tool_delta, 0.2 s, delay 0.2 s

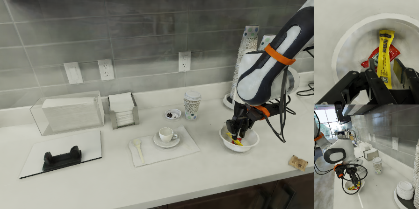R 318 476 568, 0 100 -1, -94 0 -35, 36. Camera 527, -2 48 88, 100 5 0

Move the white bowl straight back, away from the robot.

R510525434519499490505
